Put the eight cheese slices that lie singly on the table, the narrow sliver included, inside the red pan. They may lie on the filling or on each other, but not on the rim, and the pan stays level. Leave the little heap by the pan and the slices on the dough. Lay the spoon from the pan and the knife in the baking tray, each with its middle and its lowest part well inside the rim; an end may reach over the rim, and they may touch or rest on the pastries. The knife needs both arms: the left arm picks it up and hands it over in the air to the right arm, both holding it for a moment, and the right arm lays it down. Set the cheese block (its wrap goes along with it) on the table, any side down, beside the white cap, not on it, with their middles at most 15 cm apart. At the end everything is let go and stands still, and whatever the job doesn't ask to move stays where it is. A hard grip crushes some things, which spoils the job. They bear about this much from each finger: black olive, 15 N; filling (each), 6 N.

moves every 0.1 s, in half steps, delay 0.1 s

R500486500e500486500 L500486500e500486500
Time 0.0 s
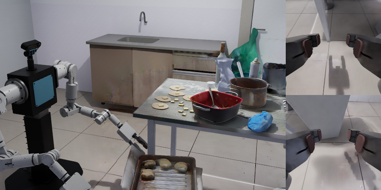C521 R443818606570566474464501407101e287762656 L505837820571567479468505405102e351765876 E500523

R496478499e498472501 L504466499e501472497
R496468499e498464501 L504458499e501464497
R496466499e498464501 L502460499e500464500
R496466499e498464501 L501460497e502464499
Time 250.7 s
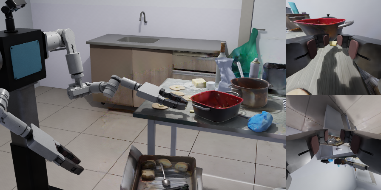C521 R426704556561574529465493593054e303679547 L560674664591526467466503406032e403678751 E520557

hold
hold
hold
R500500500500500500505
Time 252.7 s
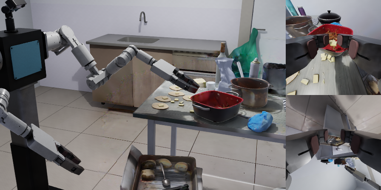C521 R426705556561574529465493593057e304679547 L579654672583544465460502408032e435654752 E520557

L593556473502506504500
L589554473502506504500
R500500500500500500505 L581546477502504504500
L571542480
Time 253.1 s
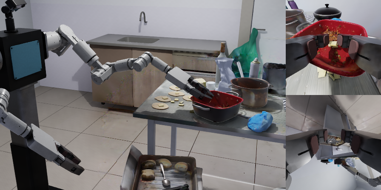C521 R426705556561574529465493593057e304679547 L598666667580547463457503410032e443642748 E520557

L549524483500502502500
R500502500500500500506 L529518488
L516506495
L504502500
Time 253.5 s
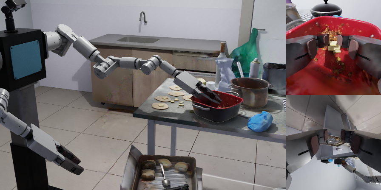C521 R426705556561574529465493593054e303679547 L607671664579548462455502411032e447632743 E520557

R500500500500500500506
hold
hold
R500500502500500500506
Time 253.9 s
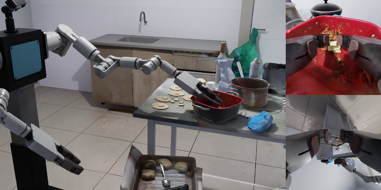C521 R426705556561574529465493593055e303679547 L607672663579548462455502411032e448631743 E520557

hold
hold
R500500500500500500506
hold
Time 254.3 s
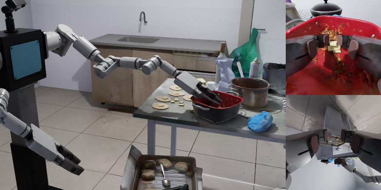C521 R426705556561574529465493593058e303679547 L607672663579548462455502411032e448631743 E520557

hold
R500500500500500500505
hold
hold
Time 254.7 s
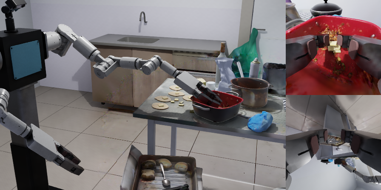C521 R426705556561574529465493593055e303679547 L607672663579548462455502411032e448631743 E520557

hold
hold
hold
hold
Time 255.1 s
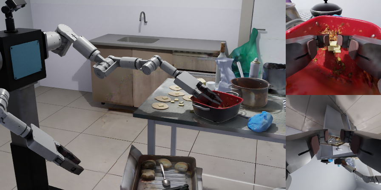C521 R426705556561574529465493593055e303679547 L607672663579548462455502411032e448631743 E520557

hold
hold
hold
hold
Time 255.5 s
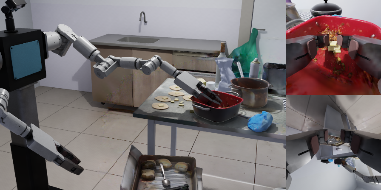C521 R426705556561574529465493593057e303679547 L607672663579548462455502411032e448631743 E520557

hold
hold
R500500500500500500505
hold
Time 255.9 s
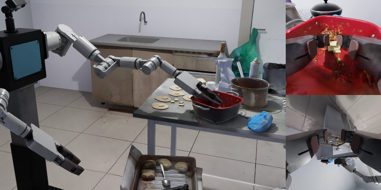C521 R426705556561574529465493593057e303679547 L607672663579548462455502411032e448631743 E520557

hold
R500502500500500500506
hold
hold
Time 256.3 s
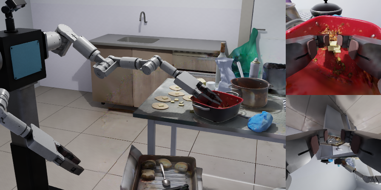C521 R426705556561574529465493593055e303679547 L607672663579548462455502411032e448631743 E520557

R500500500500500500506
hold
hold
R500502500500500500505
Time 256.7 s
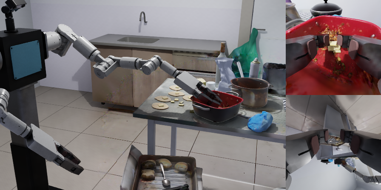C521 R426705556561574529465493593055e303679547 L607672663579548462455502411032e448631743 E520557

hold
hold
hold
hold
